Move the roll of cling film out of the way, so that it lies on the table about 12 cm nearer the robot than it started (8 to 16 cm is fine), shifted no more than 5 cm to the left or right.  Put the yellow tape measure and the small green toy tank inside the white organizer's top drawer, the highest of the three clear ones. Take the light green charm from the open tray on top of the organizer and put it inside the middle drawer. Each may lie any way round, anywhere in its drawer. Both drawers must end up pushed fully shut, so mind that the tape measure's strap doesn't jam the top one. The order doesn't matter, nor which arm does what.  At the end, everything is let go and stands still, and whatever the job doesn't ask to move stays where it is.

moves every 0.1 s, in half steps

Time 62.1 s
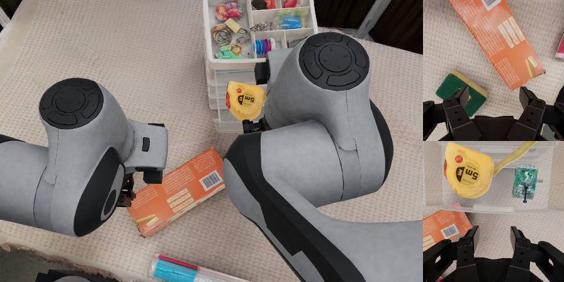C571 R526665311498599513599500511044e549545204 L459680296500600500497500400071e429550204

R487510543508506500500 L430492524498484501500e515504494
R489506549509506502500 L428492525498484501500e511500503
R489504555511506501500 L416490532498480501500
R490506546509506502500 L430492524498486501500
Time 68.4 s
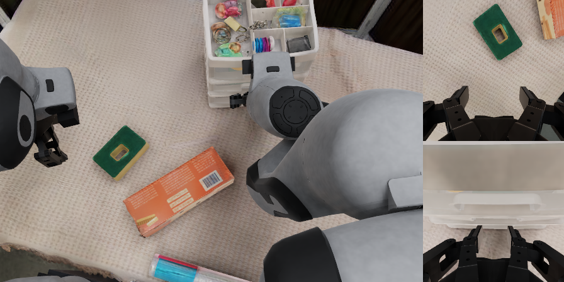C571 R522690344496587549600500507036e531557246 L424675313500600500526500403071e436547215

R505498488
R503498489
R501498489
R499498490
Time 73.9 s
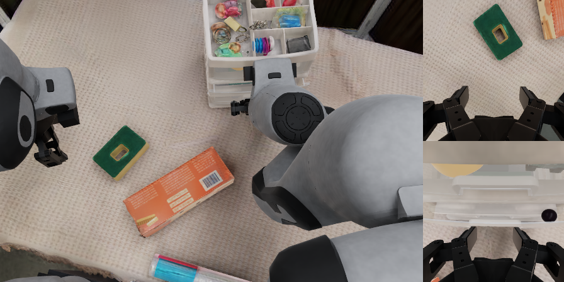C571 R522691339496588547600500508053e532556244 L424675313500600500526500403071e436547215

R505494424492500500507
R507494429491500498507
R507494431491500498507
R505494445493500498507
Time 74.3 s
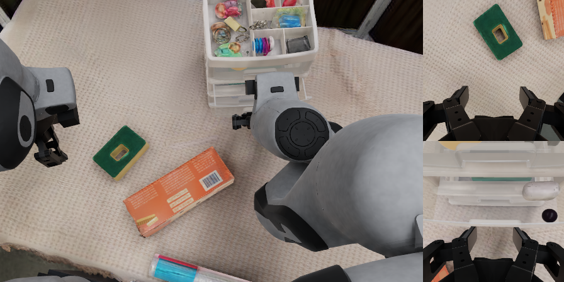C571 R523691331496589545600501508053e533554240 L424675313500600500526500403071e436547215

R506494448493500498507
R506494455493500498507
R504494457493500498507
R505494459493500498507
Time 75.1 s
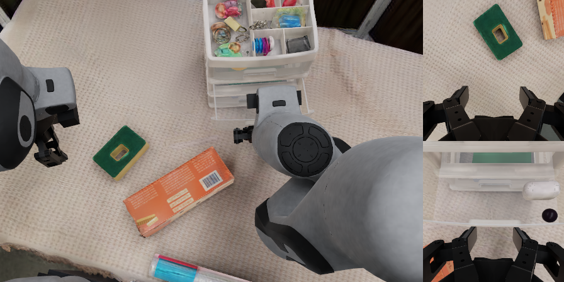C571 R523691324496591542600500508053e533552235 L424675313500600500526500403071e436547215

R503494474496500499507
R503494480496500499507
R504494484496500499507
R504494484496500499507
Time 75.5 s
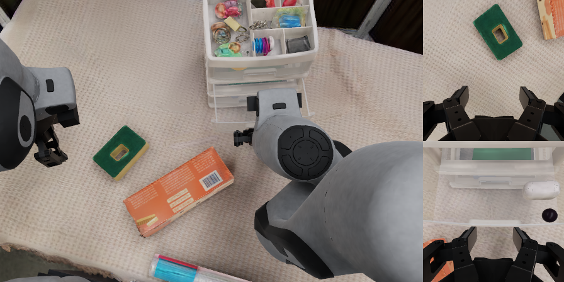C571 R523691322497591542600500508053e533551234 L424675313500600500526500403071e436547215

R504494484496500499507
R502494487498500499507
R502494491498500501507
R501496498500500500507
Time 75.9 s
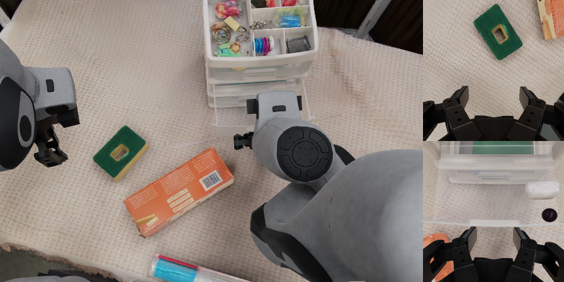C571 R524691320497592540600500508053e535550233 L424675313500600500526500403071e436547215

R501496504500500500507
R502496506502500499507
R502496508502500499507
R502498506502500499507
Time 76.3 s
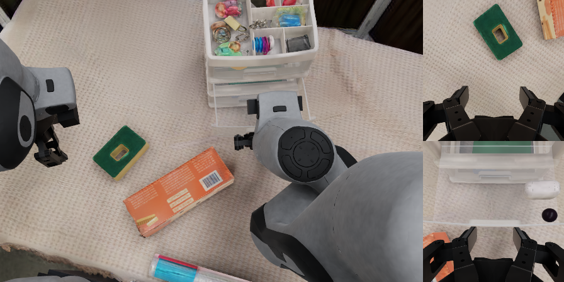C571 R524690320497592540600500508053e535550232 L424675313500600500526500403071e436547215

R502498506502500499507
R502500506502500499507
R502500506502500499507
R502500506502500499507
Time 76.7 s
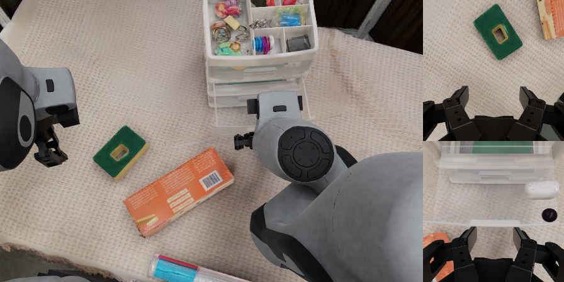C571 R524690320497592540600500508053e535550232 L424675313500600500526500403071e436547215

R502500506502500499507
R500500506500500500496
R499498504
R499498504
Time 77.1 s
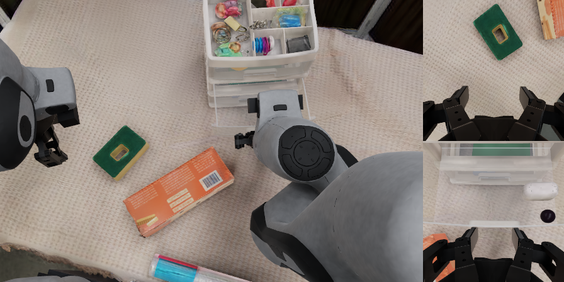C571 R524690321497591540600500508049e535550232 L424675313500600500526500403071e436547215

hold
R499504496
R500506494
R498506492498498501489
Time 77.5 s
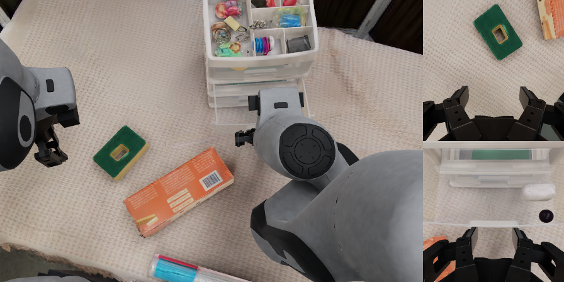C571 R524689322497591541600500507049e535550232 L424675313500600500526500403071e436547215

R498504492498498501489
R498498480496498499493
R501492468494498500500
R501482458480498497500
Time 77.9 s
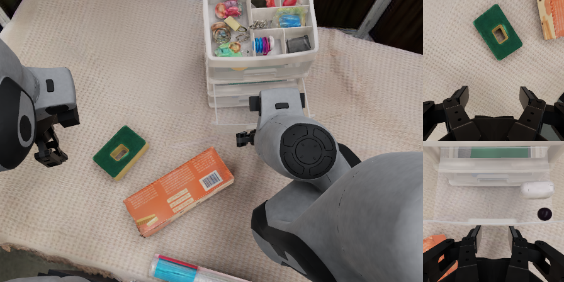C571 R525689320498592539600499507038e537549230 L424675313500600500526500403071e436547215

R498474451468498499500
R490452459458498499500
R483428469455498502500
R468394497468498505500
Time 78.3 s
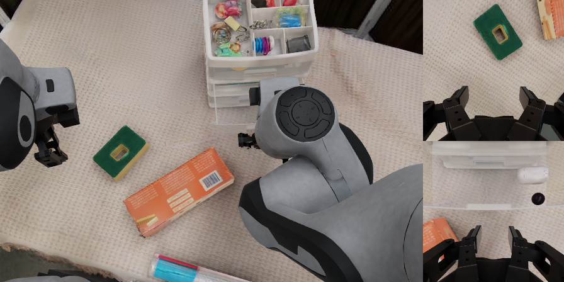C571 R526684315502598521600497507038e550547223 L424675313500600500526500403071e436547215

R453370518483498507500
R443368549500498506507
R444376572512498505507
R447390590520502503511
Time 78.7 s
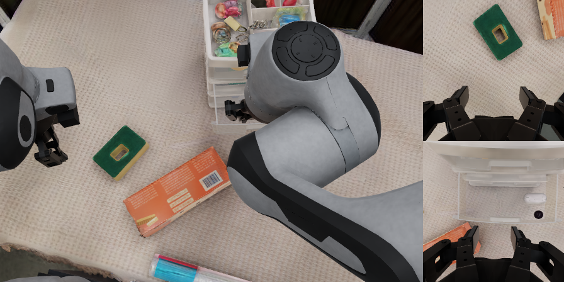C571 R518664324497597522600501510047e560546217 L424675313500600500526500403071e436547215

R449402600523504500506
R448414608522506498510
R446422617522506498506
R455460606515506496506
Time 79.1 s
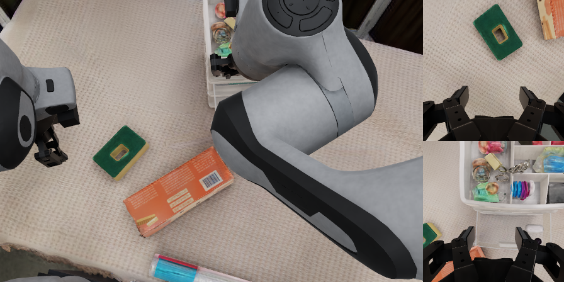C571 R511648338494594533600503509058e557546218 L424675313500600500526500403071e436547215

R466492591511504495500
R478518575506502492500
R487528564504502493500
R491524557504502493500
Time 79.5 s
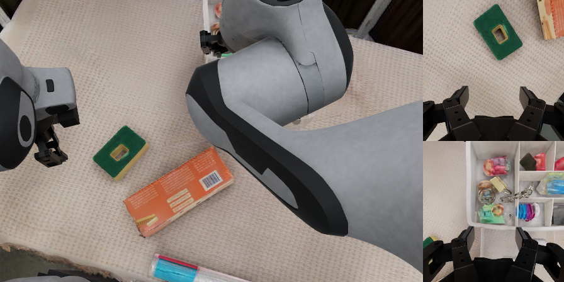C571 R508648346495593535600503508058e548546222 L424675313500600500526500403071e436547215

R493518550505500495500
R492514544505500495500
R493512540505500495500
R492512538505500496500
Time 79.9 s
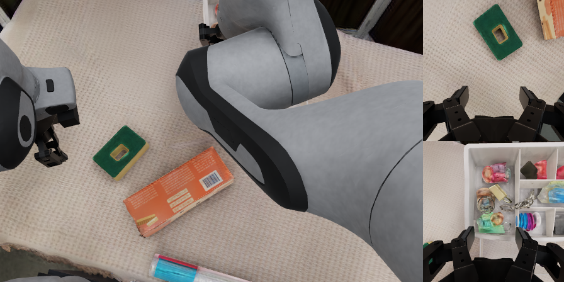C571 R508649350496593535600502508058e542547225 L424675313500600500526500403071e436547215

R492512538505500496500
R494510531505500496500
R497510526505500495500
R498508521503500495500
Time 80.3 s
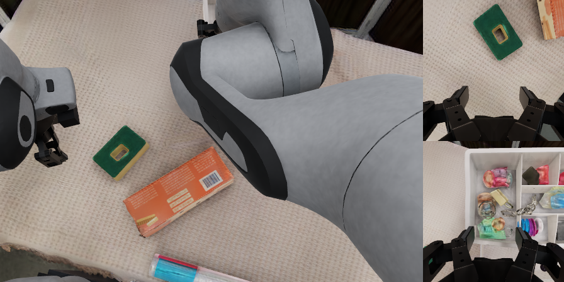C571 R507650353496593536600502508058e539548227 L424675313500600500526500403071e436547215

R499508519
R499508517
R500508515
R499508513
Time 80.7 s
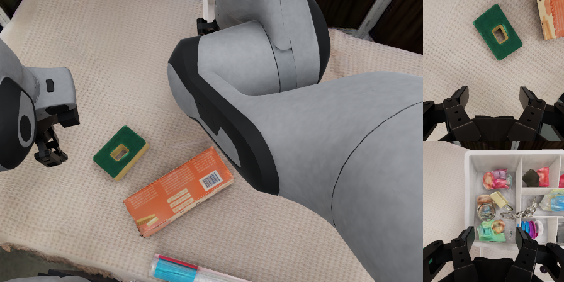C571 R507650354496593536600501508058e537548227 L424675313500600500526500403071e436547215

R499506511
R497502505
R496500501
R496498499
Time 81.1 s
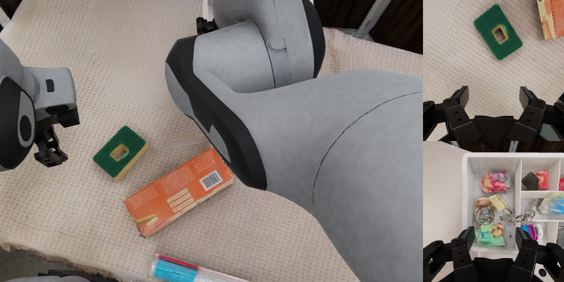C571 R507651355498593537600499508058e535549228 L424675313500600500526500403071e436547215

R497498497
R499498496
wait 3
R499498496
R499498496
R499498496
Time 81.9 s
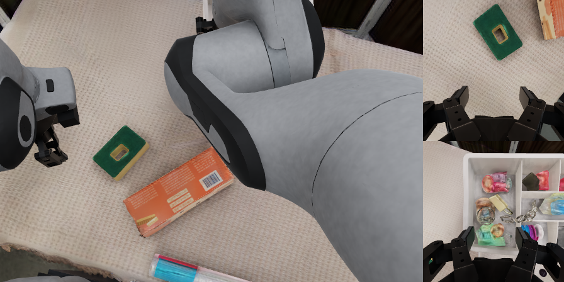C571 R507651355498593537600499508058e535549228 L424675313500600500526500403071e436547215

R496502495501500502460
R495504495501500502460
R494512493501500502460
R496518493501500502460
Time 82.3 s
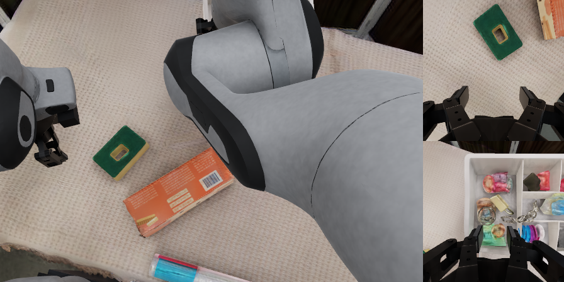C571 R507651355497593537600500508029e535549228 L424675313500600500526500403071e436547215

R496520495500500500466
R498524492500500500476
R498524494500500500486
R498522494
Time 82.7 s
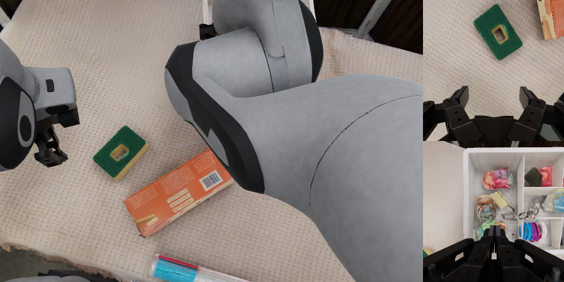C571 R507653354497593537600501507001e535549228 L424675313500600500526500403071e436547215

R498520492
R497516490
R498514492
R498510494
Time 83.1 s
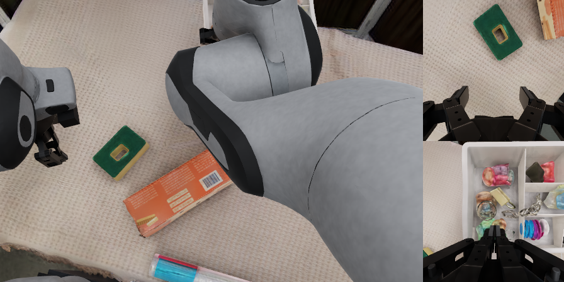C571 R507654353497593537600501508001e535549228 L424675313500600500526500403071e436547215

R499508496
R499506496
R499506496
R499506496
R499506496
R499504498
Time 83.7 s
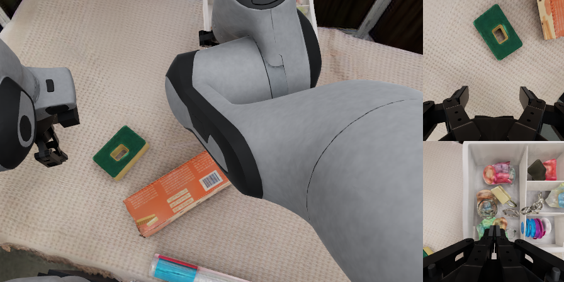C571 R506655353496593537600501508001e535549228 L424675313500600500526500403071e436547215

hold
hold
R505500503
R505500503
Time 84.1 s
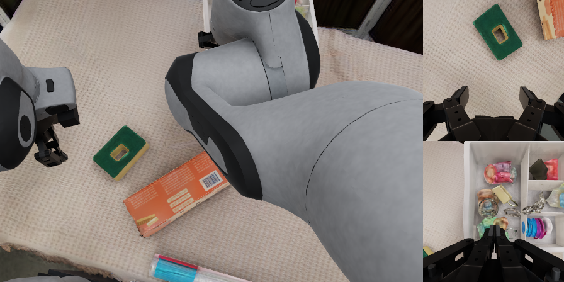C571 R506655353497593537600500509001e535549228 L424675313500600500526500403071e436547215

hold
hold
hold
R498502501
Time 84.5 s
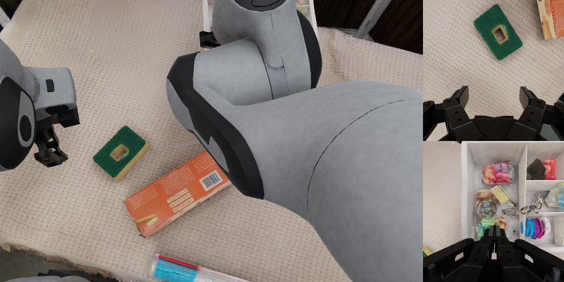C571 R507655353497593537600500508001e535549228 L424675313500600500526500403071e436547215

R498504501
R499506502
R501508502
R501508504
R501508504
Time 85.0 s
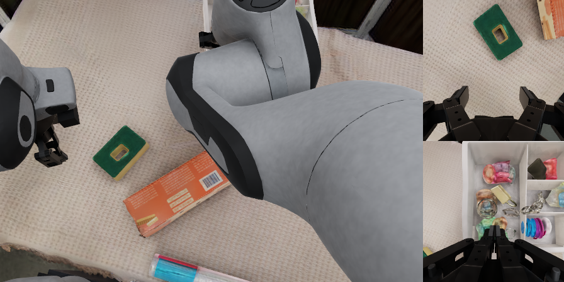C571 R506655353497593537600500508001e535549228 L424675313500600500526500403071e436547215

R501508504
R499506502
R499506502
R499504502
R499504502
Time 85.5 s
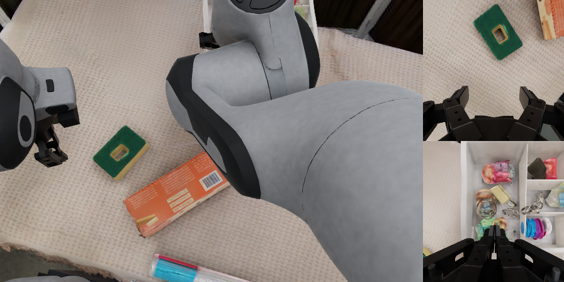C571 R507656353497593538600500508001e534549229 L424675313500600500526500403071e436547215

hold
hold
hold
R499498504
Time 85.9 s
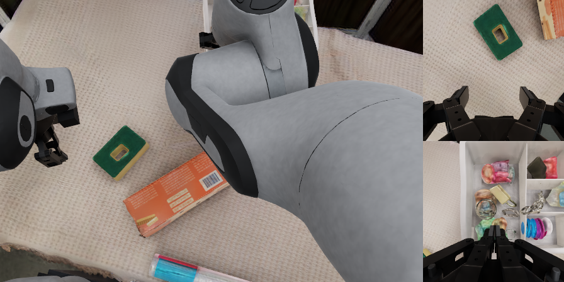C571 R507656353497593538600501507001e534549229 L424675313500600500526500403071e436547215

R498498507
R498498513
R499498517
R498498521
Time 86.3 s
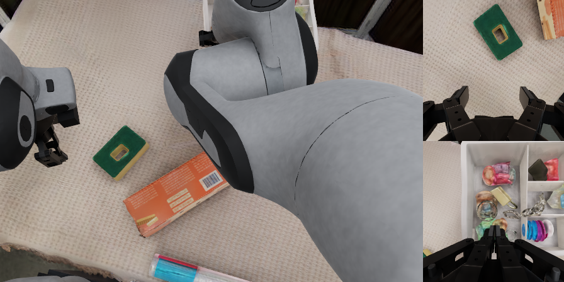C571 R506656354496593538600501507001e533549229 L424675313500600500526500403071e436547215

R500498523
R500500523
R500500523
R501502518
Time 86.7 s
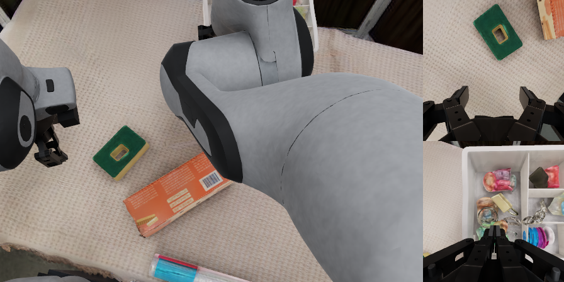C571 R506656357496592538600502507001e531550230 L424675313500600500526500403071e436547215

R503502512
R504502507
R504502505
R503502503
R503502503
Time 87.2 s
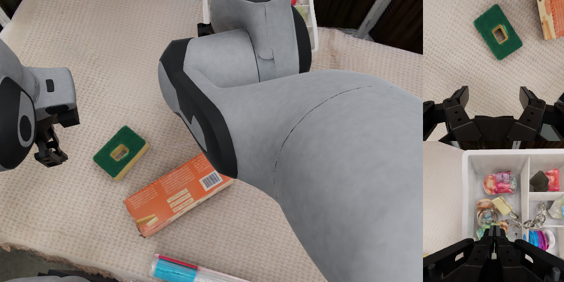C571 R506656357496592538600501508001e530551231 L424675313500600500526500403071e436547215

R505502503
R505502503
R504502501
R504502501
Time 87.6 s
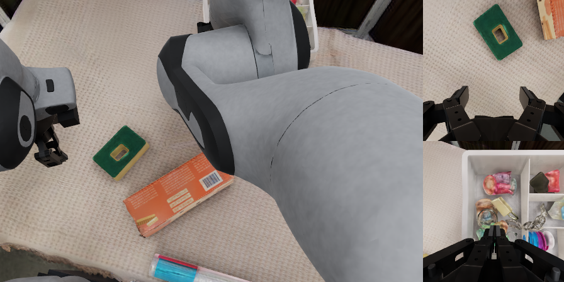C571 R506656358497593537600500508001e529551231 L424675313500600500526500403071e436547215

R504502499
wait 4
R502502501
R504502505
R504502505
R504502505
R501502504
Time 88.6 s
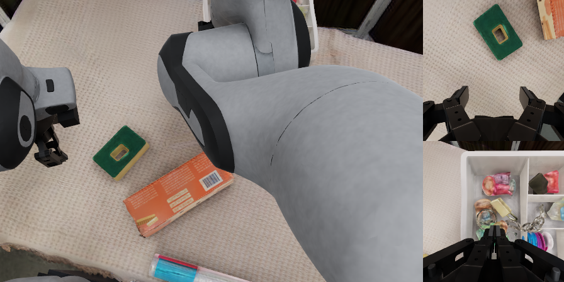C571 R506656358497593537600500508001e529551232 L424675313500600500526500403071e436547215

hold
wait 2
R500486500500508500499
R501472498500516500499
R501470498501532498514
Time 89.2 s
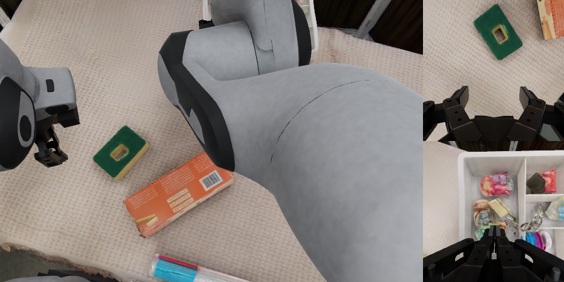C571 R507655359499593537600500504003e529551232 L424675313500600500526500403071e436547215

R499470496501544498500
R490474495504550499505
R486478496504554501495
R487480498506556500500
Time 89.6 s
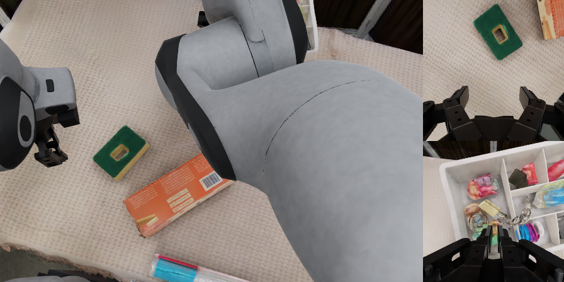C571 R508654358508593536598499481009e528551231 L424675313500600500526500403071e436547215

R491482498506556498500
R492482500506556498507
R492482502506556498507
R493482504507556496508
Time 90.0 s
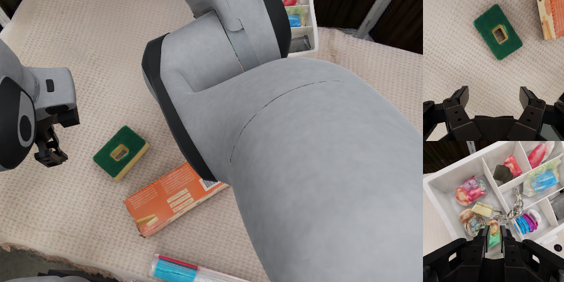C571 R508654358517593532589499455016e523553231 L424675313500600500526500403071e436547215

R495482504507556496500
R495482504507556496506
R495482504507556496500
R494482502507556496506
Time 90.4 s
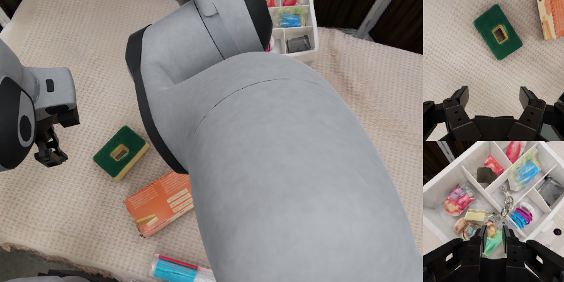C571 R509654358527592527575497433024e517555233 L424675313500600500526500403071e436547215

R492482502508558498500
R490482501508558498506
R488482503508558498500
R488482503508558498506
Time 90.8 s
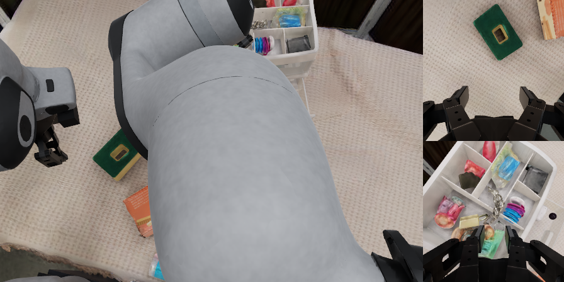C571 R510654358535592518554496416031e511559235 L424675313500600500526500403071e436547215

R489482505510558497500
R493482506510558497505
R496482507510558497500
R496482507508558498506
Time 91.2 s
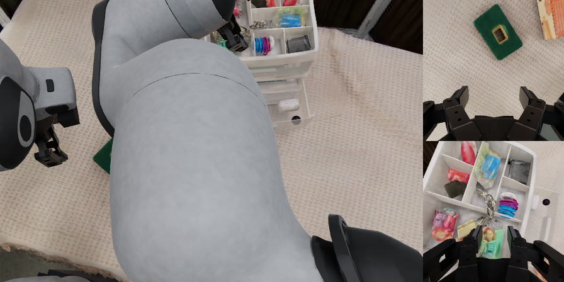C571 R510655358540591510530497405037e506564238 L424675313500600500526500403071e436547215

R493482506508558498500
R491482505506542498500
R488480501506528498500
R486480502506516500500
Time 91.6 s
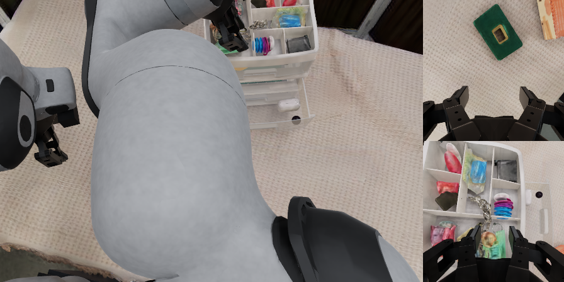C571 R511655358543590503512497401040e503568241 L424675313500600500526500403071e436547215

R485480500506510500500
R487478499505508503500
R487478499505508503500
R489480499505506503500
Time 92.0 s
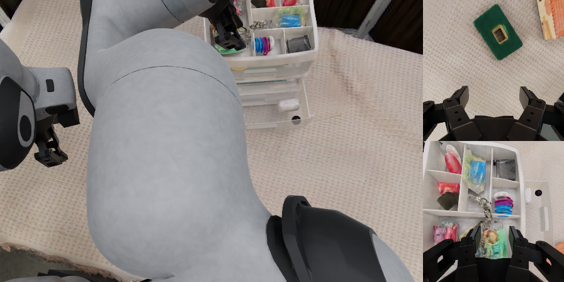C571 R509654359543590503509499400040e502568242 L424675313500600500526500403071e436547215

R493486498
R496492495
R500494494
R500496494
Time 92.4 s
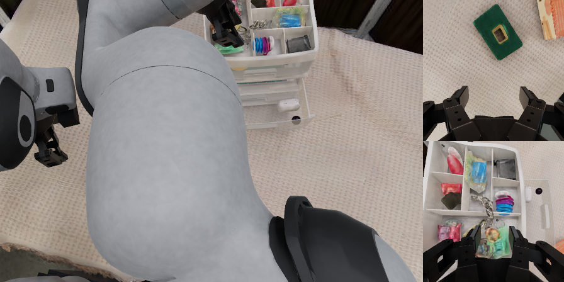C571 R509652359542591503508500400040e503568241 L424675313500600500526500403071e436547215

R500498494
R500500494
R500502494
R501504496
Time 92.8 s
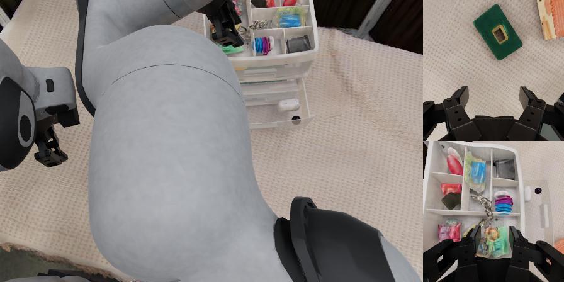C571 R509652359542591503507500400040e503568241 L424675313500600500526500403071e436547215

R501504496
hold
hold
hold
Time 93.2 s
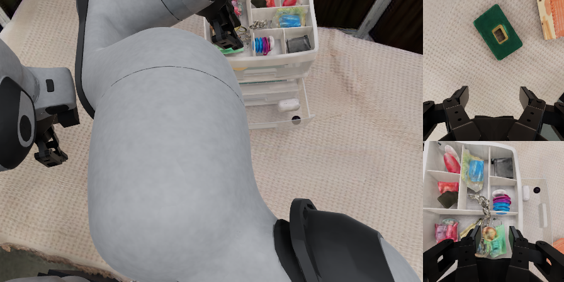C571 R509653358542591503507499400040e503567241 L424675313500600500526500403071e436547215

R503498503
R503498503
R503498503
R501498504
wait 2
R501502504501494498490
R501504502502488499490
R500510500500488500493
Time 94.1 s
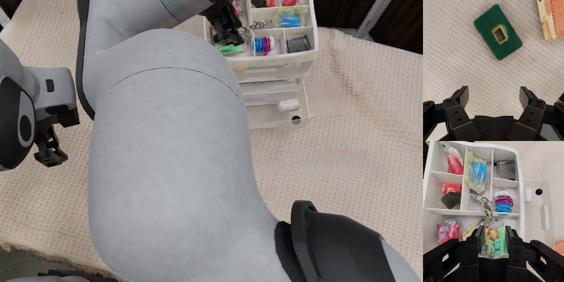C571 R509653359543590505510501400030e503567240 L424675313500600500526500403071e436547215

R499516498498490501500
R499518498496494501500
R500520500496494501500
R501516502
